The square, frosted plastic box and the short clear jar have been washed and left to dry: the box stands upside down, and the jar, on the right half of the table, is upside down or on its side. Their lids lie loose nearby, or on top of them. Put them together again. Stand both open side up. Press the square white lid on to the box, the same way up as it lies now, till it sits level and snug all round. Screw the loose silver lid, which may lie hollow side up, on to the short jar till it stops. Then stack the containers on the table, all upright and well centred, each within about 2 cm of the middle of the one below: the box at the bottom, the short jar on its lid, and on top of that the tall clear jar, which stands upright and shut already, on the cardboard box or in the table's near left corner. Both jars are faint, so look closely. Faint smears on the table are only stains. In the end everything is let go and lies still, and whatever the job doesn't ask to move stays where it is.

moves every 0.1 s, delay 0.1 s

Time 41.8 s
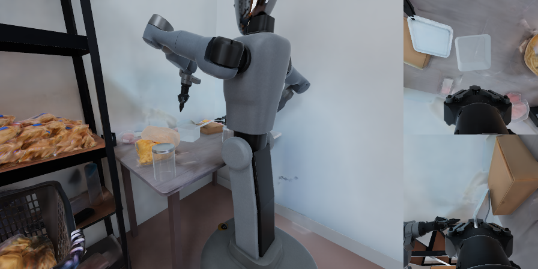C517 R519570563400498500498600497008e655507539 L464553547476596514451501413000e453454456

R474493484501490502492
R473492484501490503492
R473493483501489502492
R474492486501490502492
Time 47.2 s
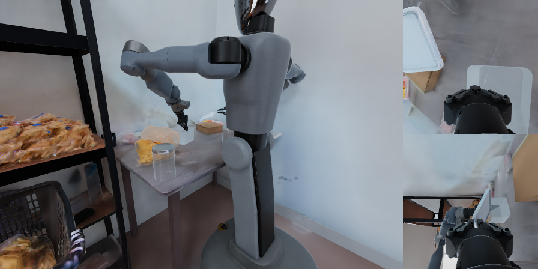C517 R525552557406498465498600500008e651491547 L476587541524588541457547423000e437482432

L513499522
L506500512
L502501508
L500488498
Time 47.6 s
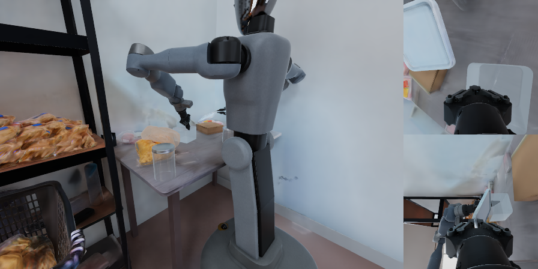C517 R525553557406498465498600500008e651491548 L480587549524588541458547423000e438482437

L493476487
L492479490
L498477492
L498472489
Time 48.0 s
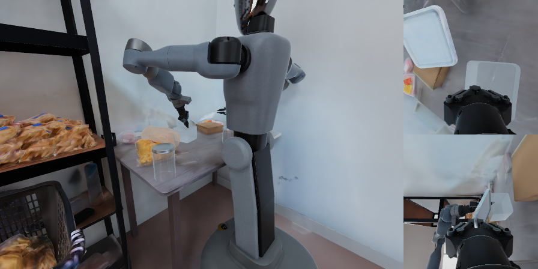C517 R525553557406498465498600500008e651491548 L477580545523588541458547422000e437479434

L492463489501501501500
L496475494
L493478499496500507500
L485476500492498513500
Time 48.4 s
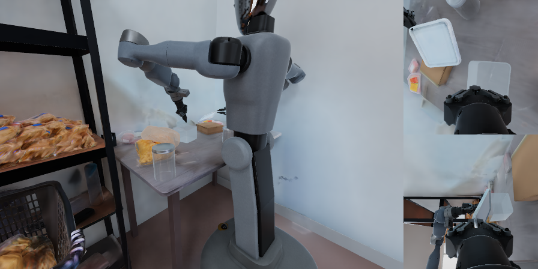C517 R525553557406498465498600500008e651491548 L474570541521589540457545422000e437473430

L481470510492498516500
L479476510491498516500
L481481509492498515500
L483483508493498513500
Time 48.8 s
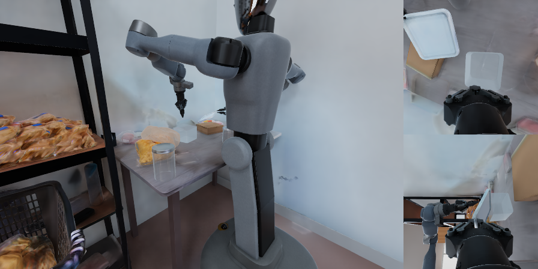C517 R525553557406498465498600500008e651491548 L467561543501596528451524416000e442463440

L486487506494498510500
L492492505497499506500
Re498495503 L492494503498499505500
Re498495503 L492494502497499506500
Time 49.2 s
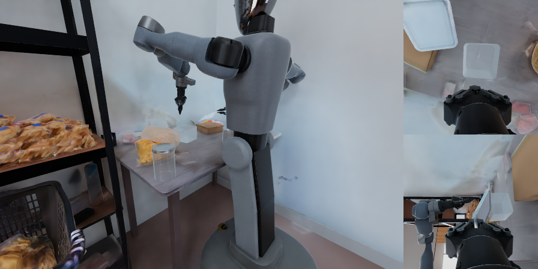C517 R525553557406498465498600500008e651491548 L463556544489597520450512414000e446458447

L494493504498499505500
L494494504498499504500
L494495502498499504500
L496495502498499504500
